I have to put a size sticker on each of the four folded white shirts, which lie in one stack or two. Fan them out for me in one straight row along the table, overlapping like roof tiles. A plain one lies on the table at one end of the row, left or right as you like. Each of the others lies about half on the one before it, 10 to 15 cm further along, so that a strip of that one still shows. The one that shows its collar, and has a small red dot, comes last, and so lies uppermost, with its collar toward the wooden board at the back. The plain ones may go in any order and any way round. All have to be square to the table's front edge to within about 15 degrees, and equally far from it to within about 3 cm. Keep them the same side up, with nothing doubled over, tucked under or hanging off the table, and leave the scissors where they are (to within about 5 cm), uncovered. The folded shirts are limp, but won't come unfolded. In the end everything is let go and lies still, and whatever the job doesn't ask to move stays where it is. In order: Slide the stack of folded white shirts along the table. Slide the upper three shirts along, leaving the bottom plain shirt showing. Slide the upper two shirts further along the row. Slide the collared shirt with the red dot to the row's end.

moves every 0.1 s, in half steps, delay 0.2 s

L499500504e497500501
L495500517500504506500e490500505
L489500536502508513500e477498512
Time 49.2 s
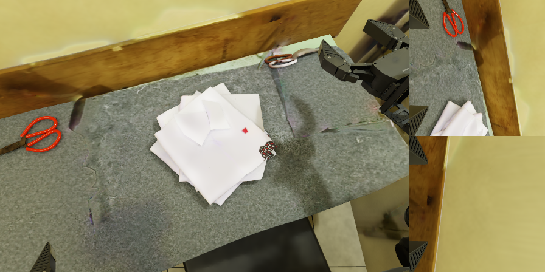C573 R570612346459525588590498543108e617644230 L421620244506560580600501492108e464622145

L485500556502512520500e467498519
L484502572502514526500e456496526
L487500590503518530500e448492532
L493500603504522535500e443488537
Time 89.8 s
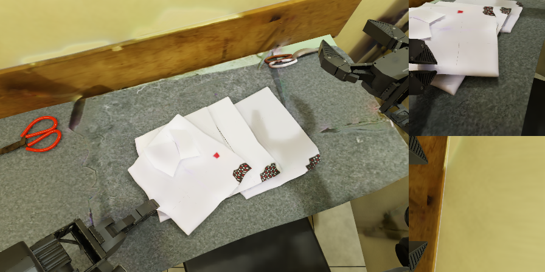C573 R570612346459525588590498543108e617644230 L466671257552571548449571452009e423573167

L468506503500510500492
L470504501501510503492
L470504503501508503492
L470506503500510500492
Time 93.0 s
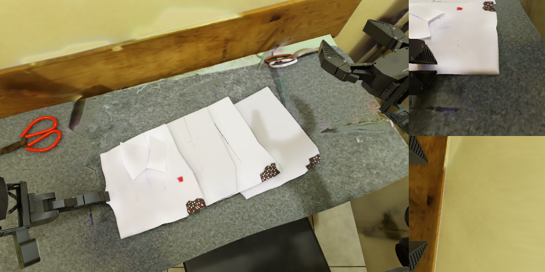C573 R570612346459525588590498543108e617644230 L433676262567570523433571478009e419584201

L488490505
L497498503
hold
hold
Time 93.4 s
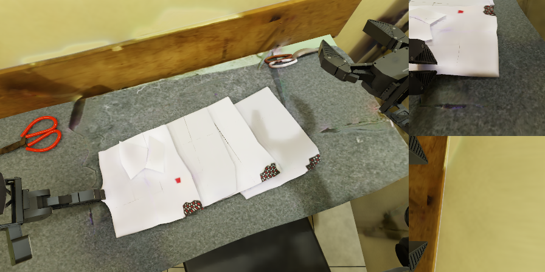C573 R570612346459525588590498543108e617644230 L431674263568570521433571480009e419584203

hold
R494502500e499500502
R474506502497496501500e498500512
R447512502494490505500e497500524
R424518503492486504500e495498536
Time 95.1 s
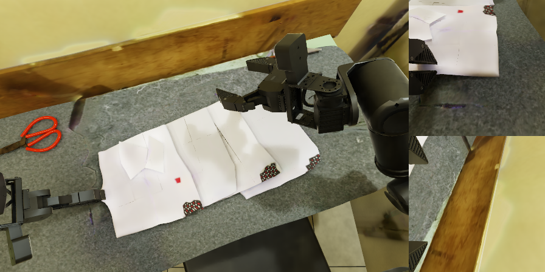C573 R510641329436559548566510575108e612634266 L431674263568570521433571480009e419584203

R505558478488492471500e495464551
R515550486492494472500e497466543
R523544494493496475500e499470535
R521534498494496479500e499476529
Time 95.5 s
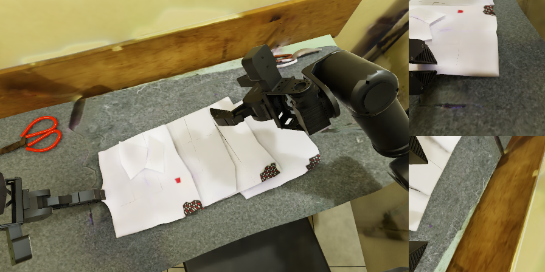C573 R510653324447575539563504578108e612628276 L431674263568570521433571480009e419584203

R518524502497498484500e500482521
R512514502499500491500e500488513
R506506500e501496504
hold
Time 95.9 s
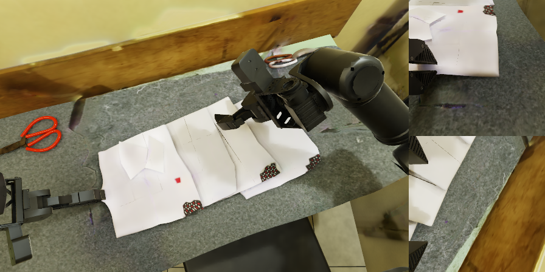C573 R514658323454582536562500579108e612624280 L431674263568570521433571480009e419584203

hold
hold
hold
R500508500500500500460
R500514500500500500460
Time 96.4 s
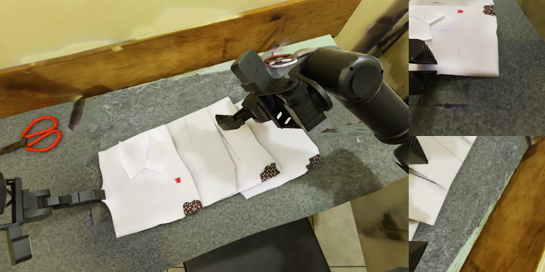C573 R514658323455582536562500579108e612624280 L431674263568570521433571480009e419584203

R500514500500500500460e516488509
R501512498500500500460e519484512
R502512501501500498460
R500510500501498498460
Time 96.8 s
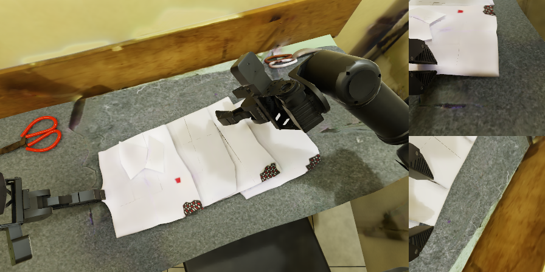C573 R514660324455582536562500578062e614623281 L431674263568570521433571480009e419584203

R500512500500500500460
R500514500500500500465
R501514498500500500477e511494504
R501512498500500500491e513492506
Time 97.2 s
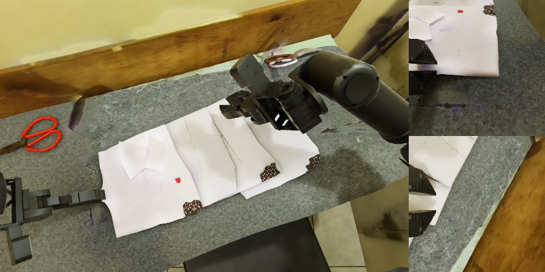C573 R514663324455582536562500579009e615623281 L431674263568570521433571480009e419584203

R500512500
R498510499
R499512497
R501516498
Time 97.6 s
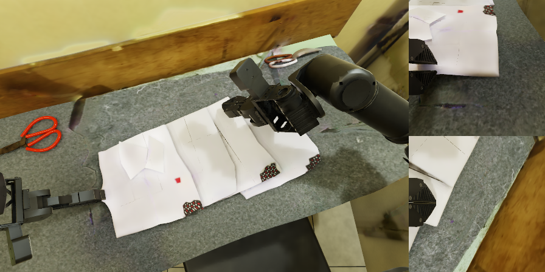C573 R514665324455582536562500579000e617622281 L431674263568570521433571480009e419584203

R501514498
R501514498
R500516500
R501514498
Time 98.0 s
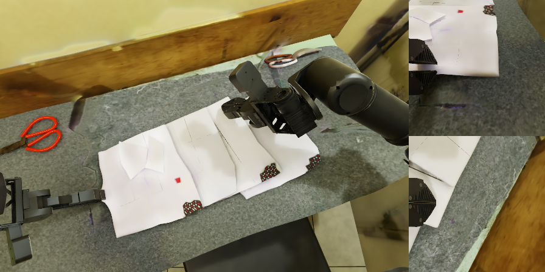C573 R514667324455582536562500579000e617623281 L431674263568570521433571480009e419584203

R503514499
R501516498
R500500500
R500500500500500500500
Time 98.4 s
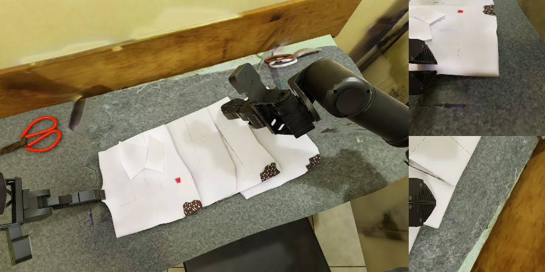C573 R514669324454581536562500578000e617623280 L431674263568570521433571480009e419584203

hold
hold
hold
hold
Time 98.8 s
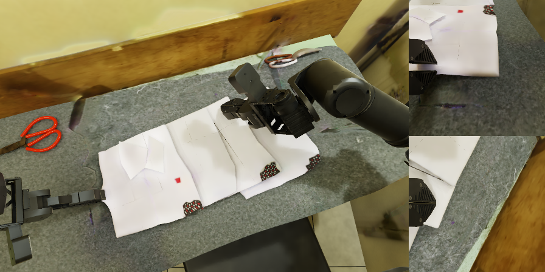C573 R514669324454581536562500578000e617623280 L431674263568570521433571480009e419584203

R509504499500504500500
R520506498500508500500
R525506495500508500500
R525508495498508499500
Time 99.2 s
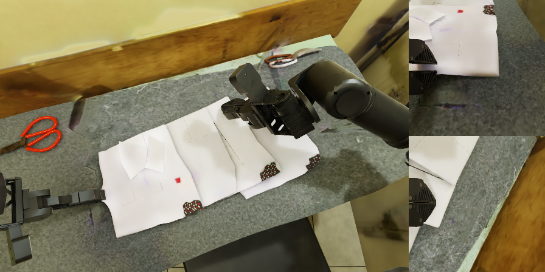C573 R515669324455581538564500577000e618624279 L431674263568570521433571480009e419584203

R516508497
R516506497501504498500
R520506496501504498500
R518506495498504499500
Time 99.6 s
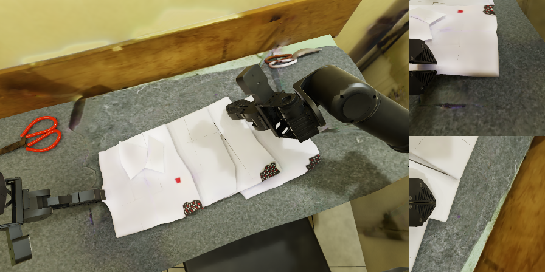C573 R518669324457581540567500574000e621625277 L431674263568570521433571480009e419584203

R518506495498506499500
R518504495501506498500
R520506498501506498500
R513506500
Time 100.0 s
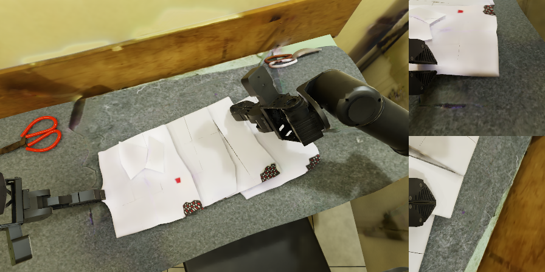C573 R521669323458581541570500571000e623626276 L431674263568570521433571480009e419584203

R508506500
R506506500
R506506500
R506506502
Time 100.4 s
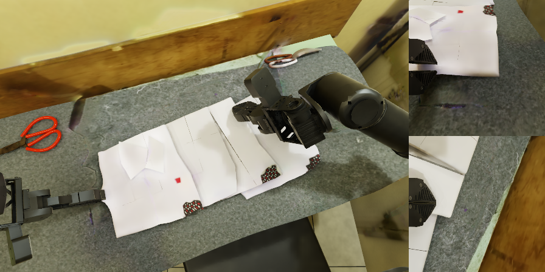C573 R522669323458581542571500570000e623626275 L431674263568570521433571480009e419584203

R500500500500500500500
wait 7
R506458495500500500521
R509416490500500500521
R498428499503500503517
R494468506503500503507
R494494500
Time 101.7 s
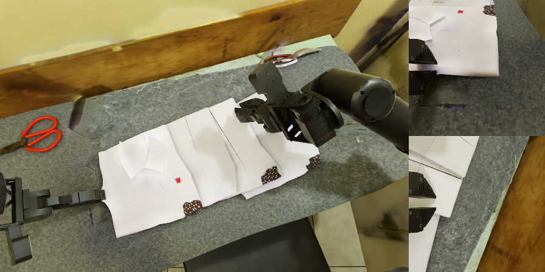C573 R524660322459581542572500570018e623625277 L431674263568570521433571480009e419584203

R494494500
R496494501
R496494501
R496496499
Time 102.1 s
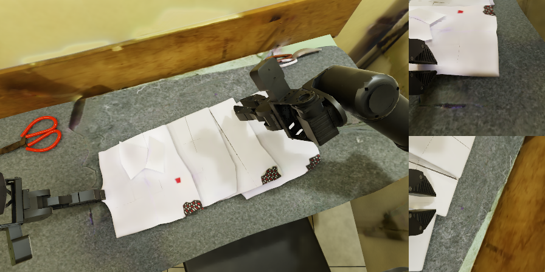C573 R524659322459581542572500570020e623624277 L431674263568570521433571480009e419584203

R496498499
hold
R501502496497500501500e501498503
R504512489490498499500e505494506
R508526480478500497500e505488512
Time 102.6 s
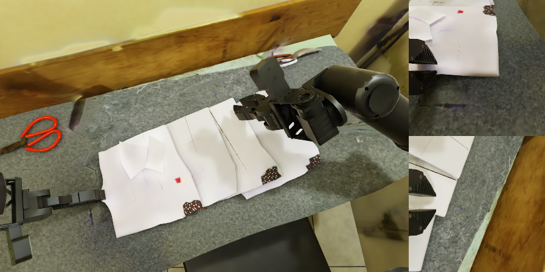C573 R523659321458581541571501570020e623624278 L431674263568570521433571480009e419584203

R515534473468502494500e507482517
R523536472462504494500e509478519
R528532471460506494500e512474521
R532526472456510495500e512472521
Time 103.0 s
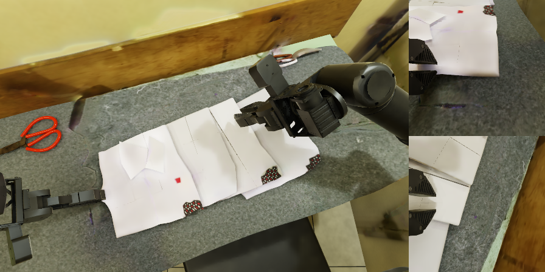C573 R525665314460589522571515569020e624621281 L431674263568570521433571480009e419584203

R531516476456512495500e512472521
R529506486458516495500e513472519
R528498492463516497500e512474516
R524496497470514497500e511478512
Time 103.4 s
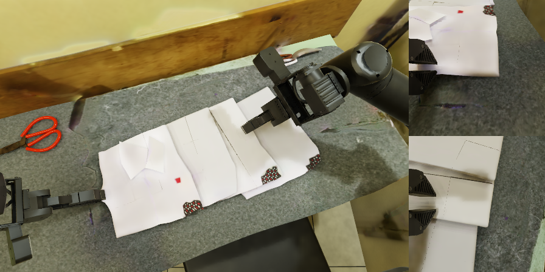C573 R530667308462593494576534555020e626616284 L431674263568570521433571480009e419584203

R519494500475512499500e507482511
R511496504485508500500e506490506
R507500504496504499500e503496503
hold
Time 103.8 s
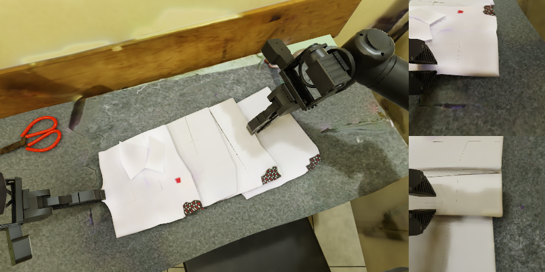C573 R533666307462591481580542542020e627612287 L431674263568570521433571480009e419584203

hold
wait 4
R498506499
R496512501
R492514498
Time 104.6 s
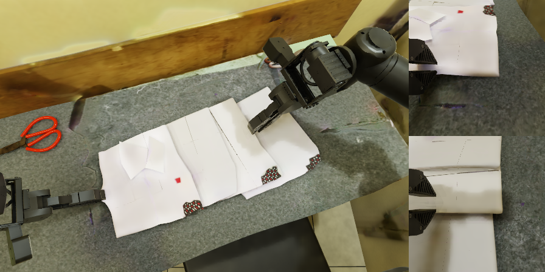C573 R534666307462591482581542541020e628612287 L431674263568570521433571480009e419584203

R493512496
R495512496e500490506
R497514497e502490507
R503514503
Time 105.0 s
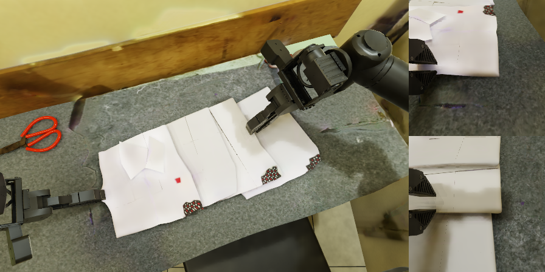C573 R532669306462590481580543541020e627612287 L431674263568570521433571480009e419584203

R501514503
R500514500
R499514497
R499514496
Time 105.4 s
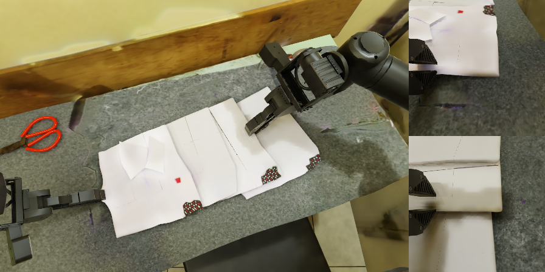C573 R532671307462591482581542541020e627612287 L431674263568570521433571480009e419584203

R501516498
R501512498
R499506497
R500500500
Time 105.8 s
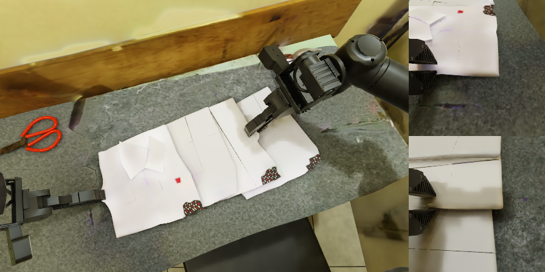C573 R532673307462591482581542541020e627612287 L431674263568570521433571480009e419584203

hold
hold
hold
hold
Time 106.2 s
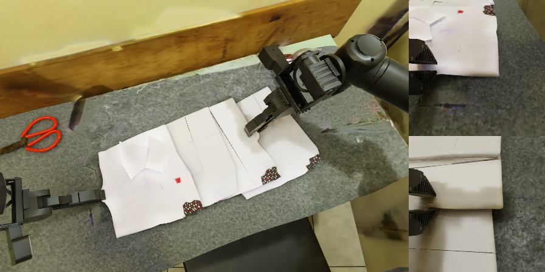C573 R532673307462591481581542541020e627612287 L431674263568570521433571480009e419584203

R500506500500500500479
R500510500500500500479
R500508500500500500485
R502510501501500498490
R510494503501500498490
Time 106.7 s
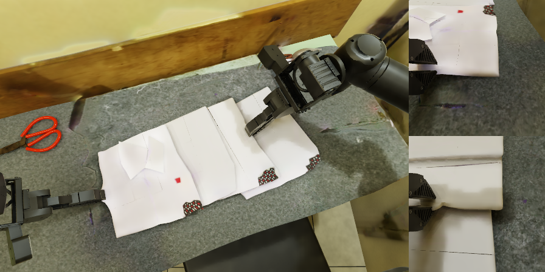C573 R532673307461590481580543542011e627612287 L431674263568570521433571480009e419584203

R517476507501502498490
R517480507
R508492507
hold
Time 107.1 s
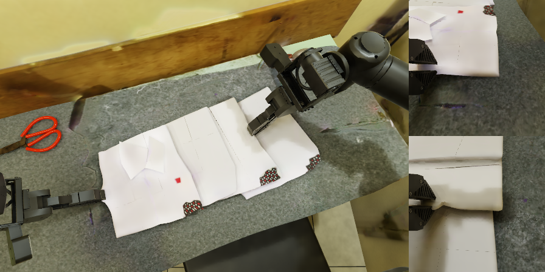C573 R534671308462591481581542541009e628612287 L431674263568570521433571480009e419584203

hold
hold
hold
hold
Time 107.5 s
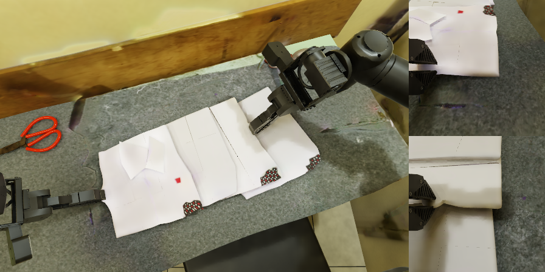C573 R534671308462591482581542541009e628611287 L431674263568570521433571480009e419584203

hold
hold
hold
R505502497500506500492
R510502495500510500492
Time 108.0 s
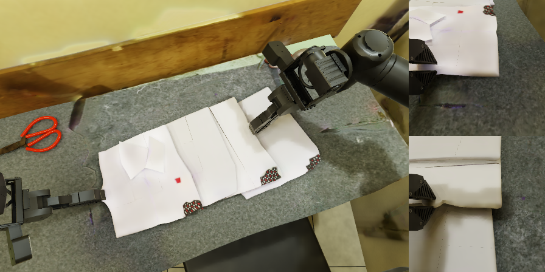C573 R534670308462591482581542541009e629611287 L431674263568570521433571480009e419584203

R512504495500510500492
R512506495500510500492
R513506493500512500492
R510504495500510500492
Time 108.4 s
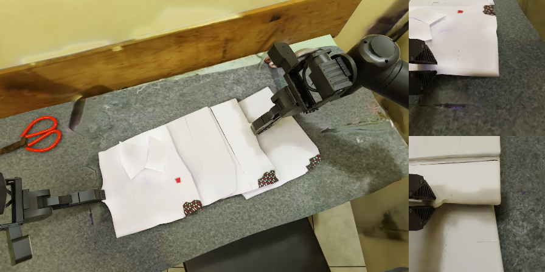C573 R536671307461591485584542535009e633612285 L431674263568570521433571480009e419584203

R505502497
hold
hold
hold
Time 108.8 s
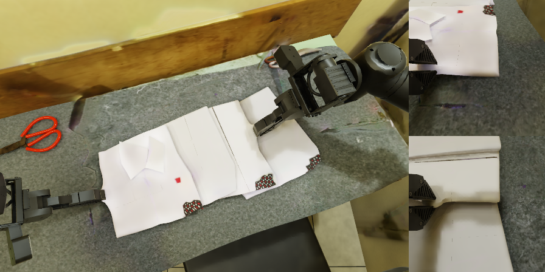C573 R537671306460590486585543532009e635613283 L431674263568570521433571480009e419584203

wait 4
R508502502
R513502504
R516502503
R514502502
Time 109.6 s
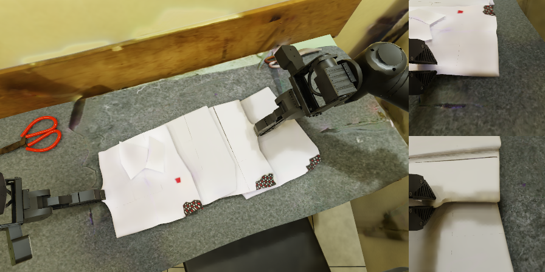C573 R538671307460591487585542531009e636612283 L431674263568570521433571480009e419584203

R514502502
R514502502
R510502501
R505502497
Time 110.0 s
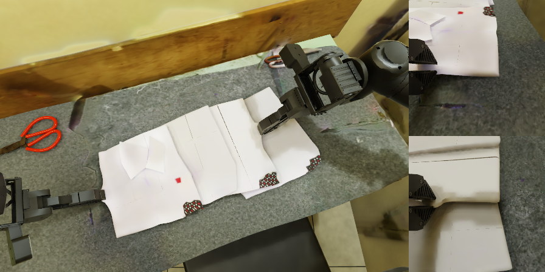C573 R541671308460591487585542531009e638612282 L431674263568570521433571480009e419584203

hold
hold
hold
hold
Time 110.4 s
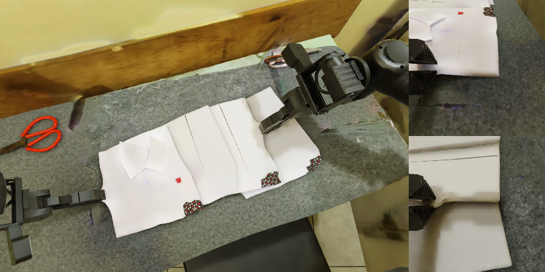C573 R542671308460591487585542531009e638611282 L431674263568570521433571480009e419584203

R499498497500500500514
R499496497500500500513
R506486500500500500510
R513474504
R537480516500494500500
R557490526499486502500
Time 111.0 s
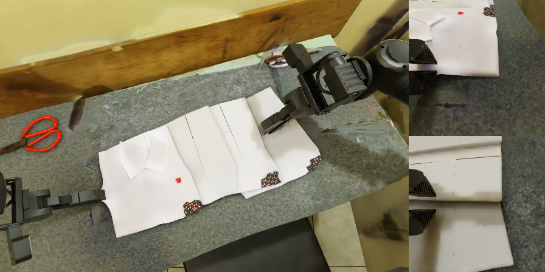C573 R543669308460591486585542531020e640610282 L431674263568570521433571480009e419584203

R541498523500492500500
R538496525502494501500
R545496518500488500500
R552498527501492498500
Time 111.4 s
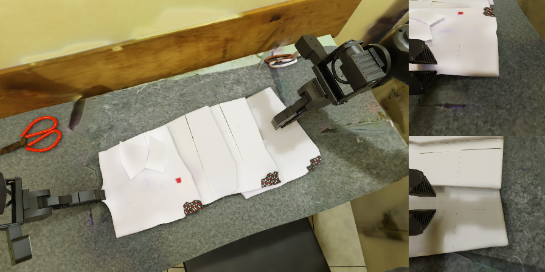C573 R552668310461590482582543538020e643606283 L431674263568570521433571480009e419584203

R530496518500494500500
R525498514502496501500
R523496513502496501500
R523498513500496500500
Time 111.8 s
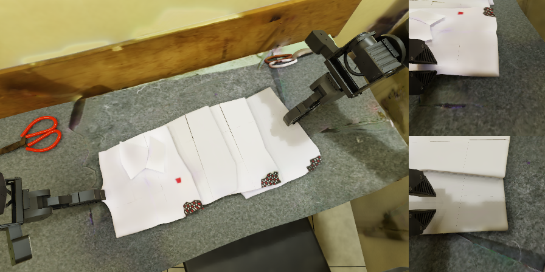C573 R560668314462591481580542543020e644604284 L431674263568570521433571480009e419584203

R515498511
R512496510500496500500
R512496508
R510498507502498501500e505482506
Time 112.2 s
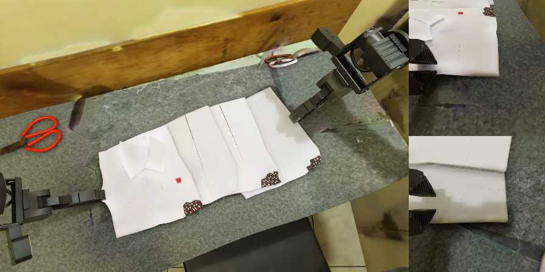C573 R565668316463591479579542545020e644602284 L431674263568570521433571480009e419584203

R511500505500496500500e506482506
R510498507
R503500505
R498500499
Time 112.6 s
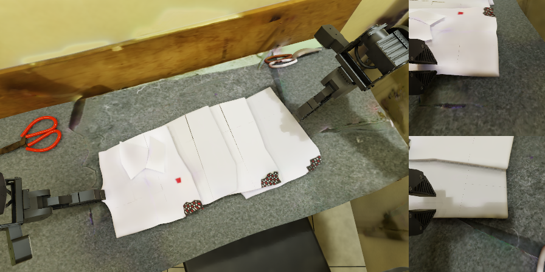C573 R567668317464591479578542547020e645600285 L431674263568570521433571480009e419584203

hold
hold
R497506497
R497512497
R497514497
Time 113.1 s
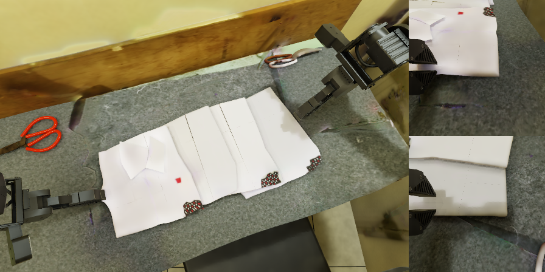C573 R567668317464591479578542547020e644600285 L431674263568570521433571480009e419584203

R497512497
R499514497e507494498
R499512497e506492500
R502512501
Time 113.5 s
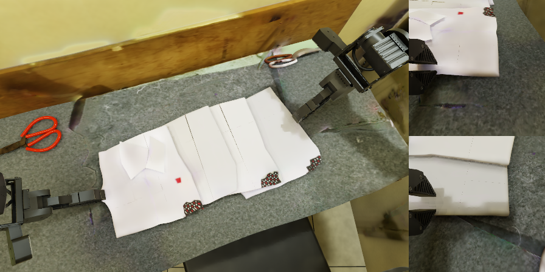C573 R566671316463590478577543547020e644601285 L431674263568570521433571480009e419584203

R500514500
R498516499
R497512501
R497512501e504492501
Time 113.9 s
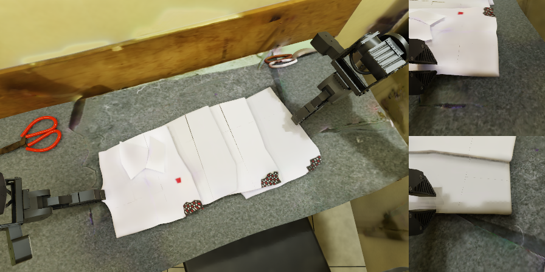C573 R567674316464591479578542547020e645600285 L431674263568570521433571480009e419584203

R498512499e506490502
R503512503
R499512502
R499514502
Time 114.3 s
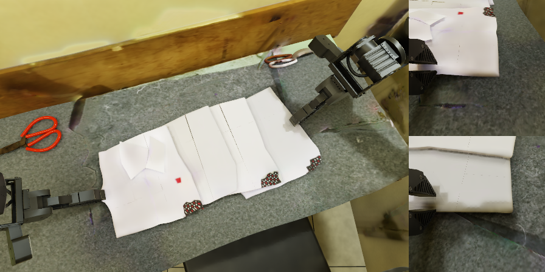C573 R567676316464591479578542547020e644600285 L431674263568570521433571480009e419584203

R498514499
R500506500
R500500500
hold
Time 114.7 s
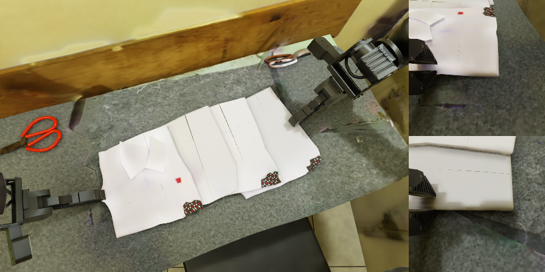C573 R567678317464591479578542547020e644601285 L431674263568570521433571480009e419584203

hold
hold
R500504500500500500479
R500508500500500500479
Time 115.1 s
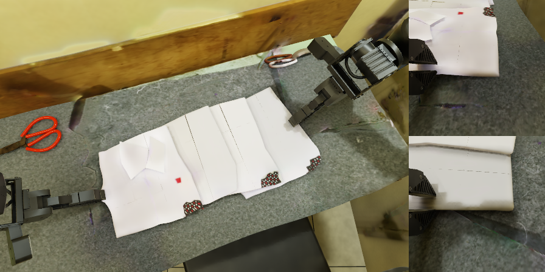C573 R567678316464591479578542547020e644601285 L431674263568570521433571480009e419584203

R503510503501500498486
R504508501501500498492
R511494505501500498492
R516478509501500498492
